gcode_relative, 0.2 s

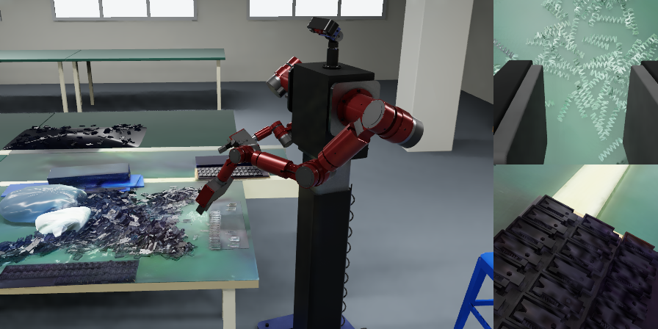R 280 -428 94, 91 2 -41, 14 -95 28, 78. L 499 -33 36, 36 -39 -85, -74 -68 -1, 24. Camera 953 1674 855, -33 -88 -34, -94 35 0

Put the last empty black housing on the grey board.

T2 G91 G1 X17.0 Y8.5 Z5.9 A-1.1 B-1.9 C8.5 S24.1
